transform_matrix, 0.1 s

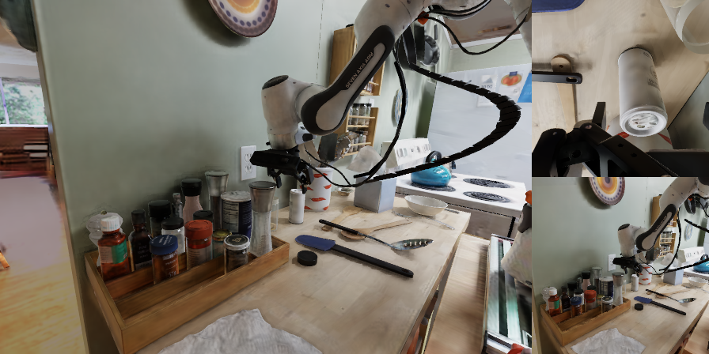R 572 75 122, 9 -40 -91, 98 17 2, 88. Camera 126 686 331, 66 -72 -22, -73 -68 4
matrix: -0.150 0.985 0.087 0.572 0.900 0.173 -0.401 0.075 -0.410 0.019 -0.912 0.122; gripper: 0.088

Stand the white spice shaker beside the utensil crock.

matrix: -0.148 0.987 0.068 0.533 0.895 0.163 -0.415 0.104 -0.420 0.000 -0.907 0.176
